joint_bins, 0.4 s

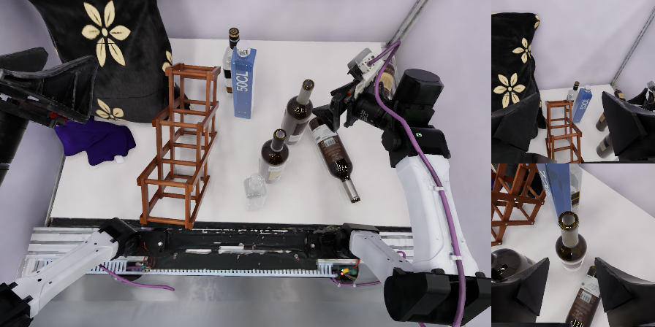R joints -5 65 58 -23 -46 -22, 322 -213 274, 65 68 -34, 72 -69 -1, 65. L joints -33 47 89 -31 -16 -9, 208 219 547, 94 -29 19, -33 -92 21, 84. Camera -32 -23 830, 33 0 -94, 1 -100 0

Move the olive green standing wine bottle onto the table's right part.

160 146 124 173 161 152 198 128 128 128 128 128 128 255
